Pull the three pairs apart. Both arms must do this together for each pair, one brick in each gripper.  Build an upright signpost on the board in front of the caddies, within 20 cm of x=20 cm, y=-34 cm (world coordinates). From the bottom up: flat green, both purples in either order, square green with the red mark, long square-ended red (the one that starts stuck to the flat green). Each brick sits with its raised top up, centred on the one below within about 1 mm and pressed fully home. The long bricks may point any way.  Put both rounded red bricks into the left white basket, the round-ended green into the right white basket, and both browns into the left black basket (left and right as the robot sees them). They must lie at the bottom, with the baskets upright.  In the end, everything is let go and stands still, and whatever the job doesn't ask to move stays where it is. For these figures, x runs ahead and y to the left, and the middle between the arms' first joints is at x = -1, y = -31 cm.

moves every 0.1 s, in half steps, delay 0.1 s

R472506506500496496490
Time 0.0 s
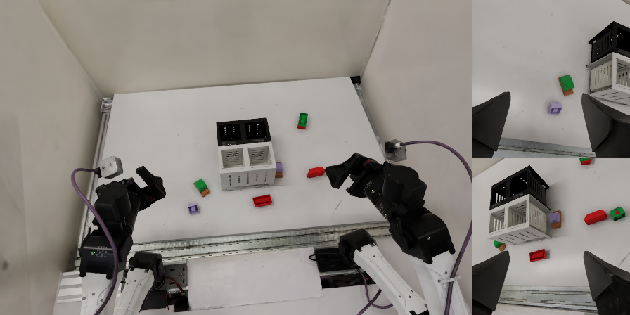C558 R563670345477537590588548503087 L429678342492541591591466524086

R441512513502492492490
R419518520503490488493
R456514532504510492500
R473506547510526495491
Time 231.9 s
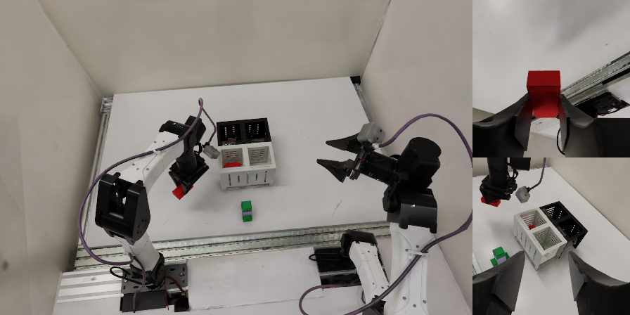C558 R546649347416507554551478583051 L450712354498600498573500431031

L550482457502538498490
L560484457500542498490
L564484464500540498490
L562482469502538498490
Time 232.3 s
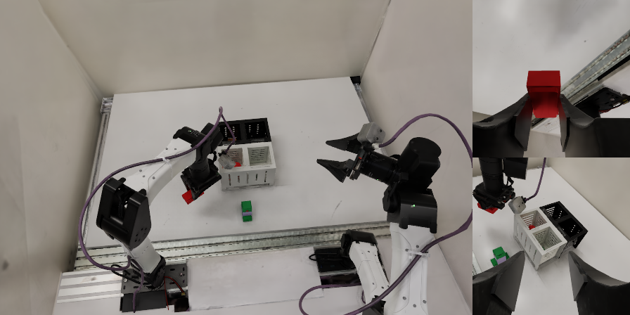C558 R546649347416507554551478583051 L459711348498600499559500419031

L575482476502540498490
L585482487502540498490
L586484497502538498490
L594488503502538498490
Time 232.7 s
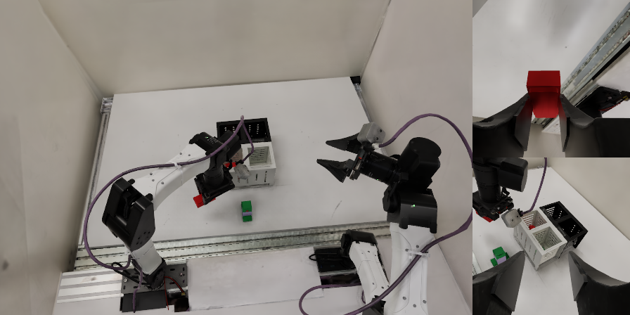C558 R546649347416507554551478583051 L470710344498600499544500410031

L592488505500538498490
L596486509500538498490
L570484506500530498490
L568486504500528498490
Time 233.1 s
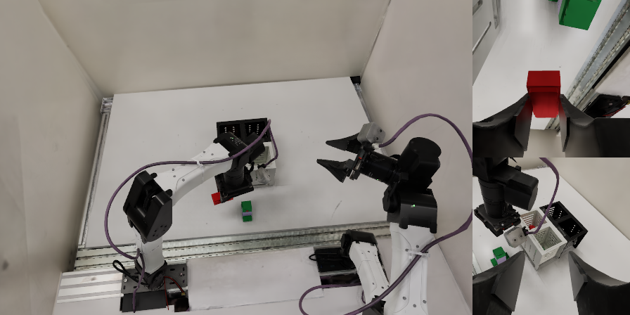C558 R546649347416507554551478583051 L484711346498600500529500404031

L564488504500528500490
L572486506500528498490
L568492506500528498490
L546490499498522500490
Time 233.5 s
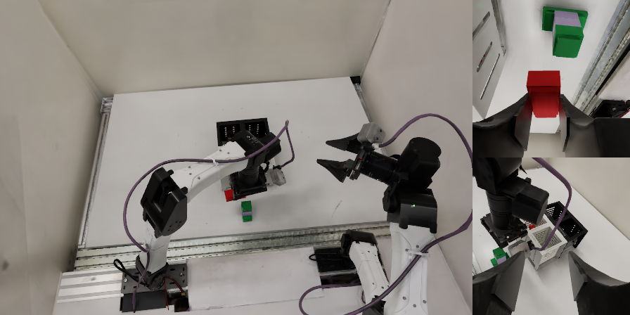C558 R546649347416507554551478583051 L494711347498600500519501402031

L530496494500516500490
L523500489500512500490
L521506485500512498490
L521510487500510498490
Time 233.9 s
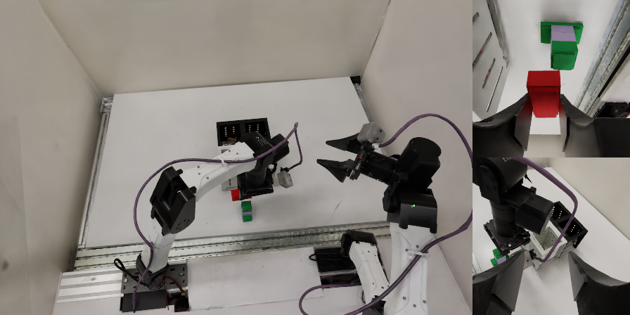C558 R546649347416507554551478583051 L498712347498600500514500401031

L519514487500508498490
L517518487500508500490
L517520487498508500490
L519518487498506500490
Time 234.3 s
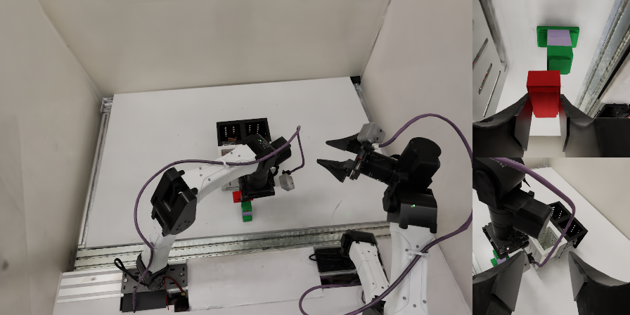C558 R546649347416507554551478583051 L499713346498600500512500401031

L517514489
L513510491
L511506491
L509504490
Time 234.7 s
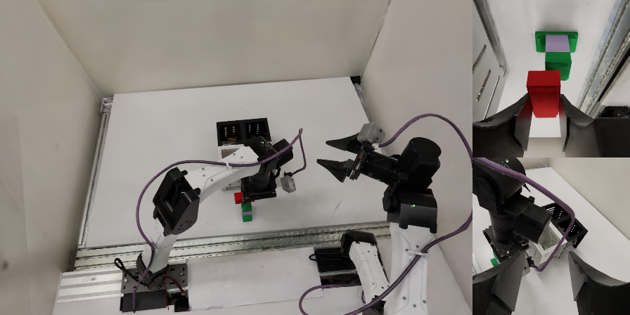C558 R546649347416507554551478583051 L500715346498600500511500401031

L509504490
L509504490
L509504490
L506504492
L502502496
hold
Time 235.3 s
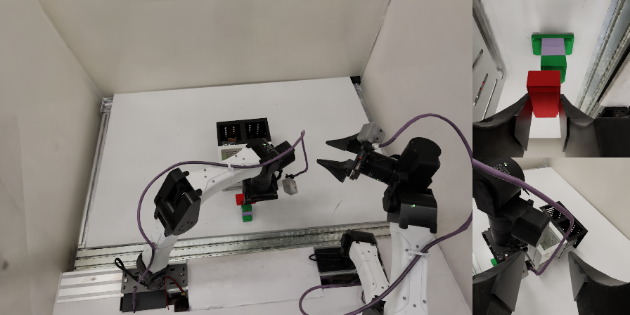C558 R546649347416507554551478583051 L501715345498600499510500400031

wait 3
L500502500
L500504496
L502506496
L502508494
L506506492
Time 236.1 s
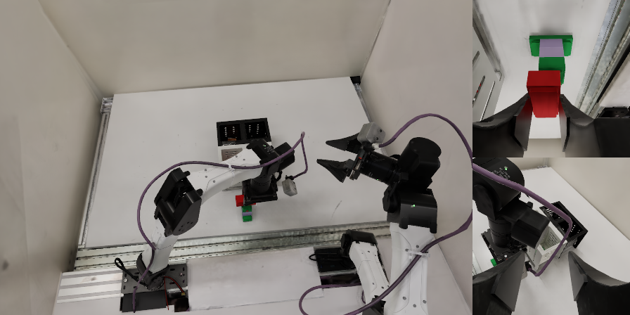C558 R546649347416507554551478583051 L501716344497600499510499400031

L507506490
L509504490
L506504492
L506502494
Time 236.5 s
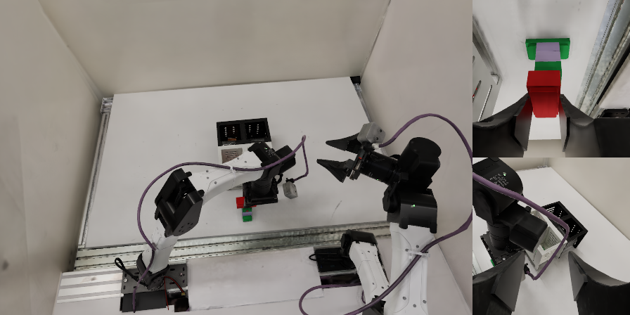C558 R546649347416507554551478583051 L501718343497600499509499400031

L504498496
L504494498
L504494498
L502494498
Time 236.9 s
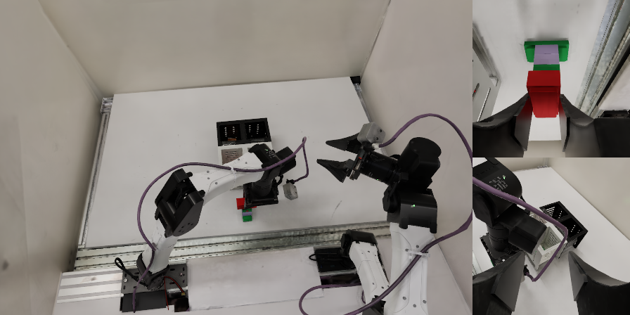C558 R546649347416507554551478583051 L502719343497600499509499400031

L502494498
L502494498
L502494498
L502494500
L500494500
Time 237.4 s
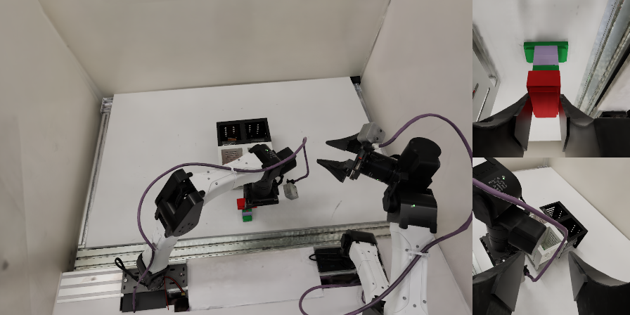C558 R546649347416507554551478583051 L502719342497600499510499400031

L500494500
L500494500
L500494502
L500498500
L500504500500500502490
L498506500
L498510500
L498514500498500504490
L498516500
L498518500498500506490
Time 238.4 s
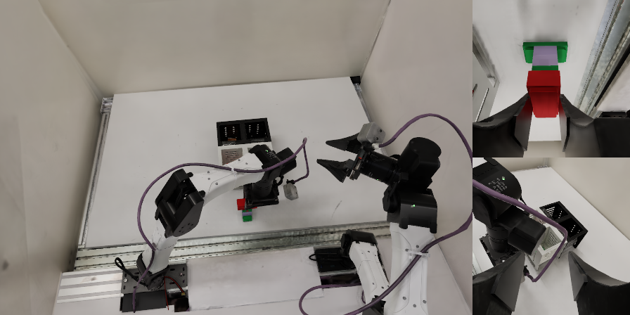C558 R546649347416507554551478583051 L502719342497600499510499400031

L498522500498500506490
L496526498498500506490
L494532496498500506490
L494534496
L494528496
L494526496496500504490
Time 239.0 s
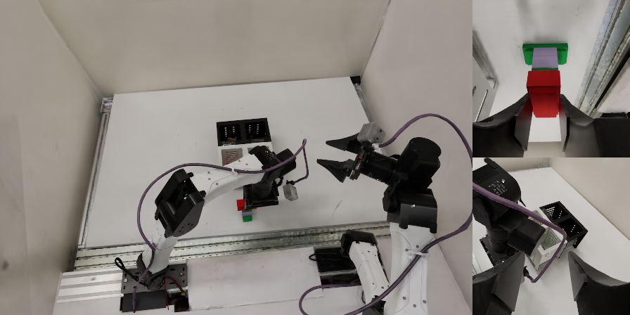C558 R546649347416507554551478583051 L502720342497600499510499400031

L494526496496500506490
L494526496496500506490
L494524496496500506490
L494524496496500506490
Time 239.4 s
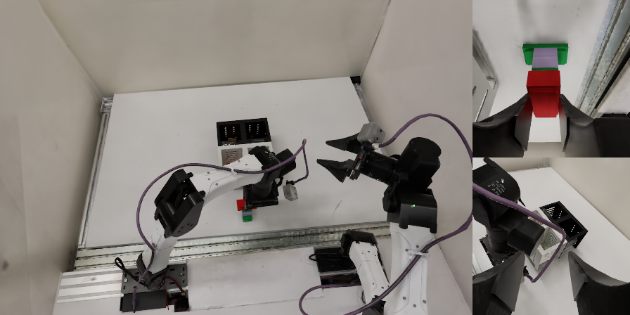C558 R546649347416507554551478583051 L502720342497600499510499400031

L494524496496500506490
L494524496496500506490
L494524496496500506490
L494524496496500506490
L494524496496500506490
L494524496496500506490
L494524496496500506490
L496512498498500502517
L500500500500500500517
L500500500500500500515
L504494504
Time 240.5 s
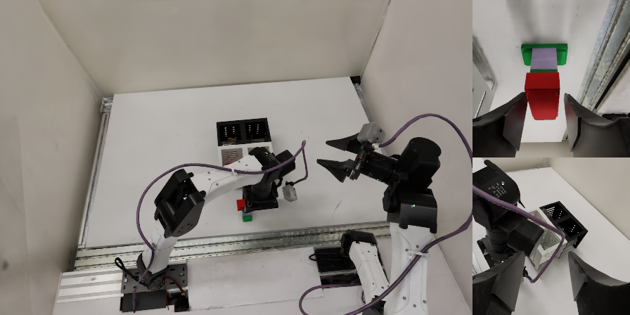C558 R546649347416507554551478583051 L501721342497600499510499400046

L504478504
L504462504
L506446504
L506432504
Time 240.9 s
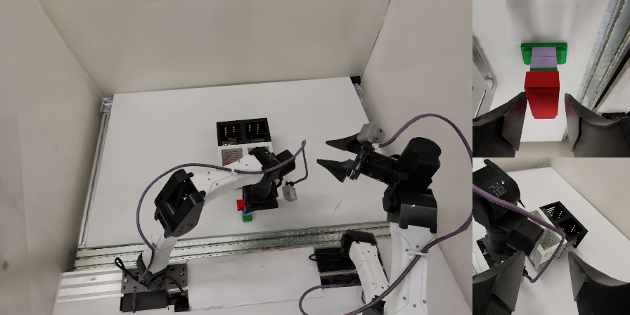C558 R546649347416507554551478583051 L501720342497600499510499400047

L504438502
L498450500
L496434498500500492528
L498412498501500482528
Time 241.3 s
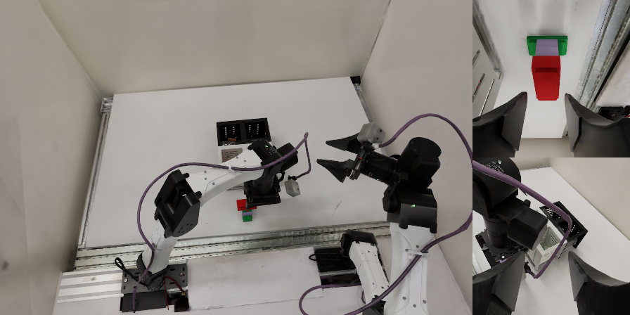C558 R546649347416507554551478583051 L503713342498600500510500400050

L500420498503500482520
L500430502503500484500
L498450502503500488500
L498470504502500494500
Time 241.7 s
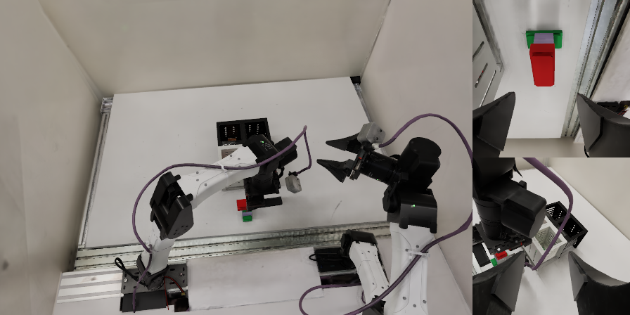C558 R546649347416507554551478583051 L503706341504600500510499400075

L498478506
L498478506
L500478508
L500480508
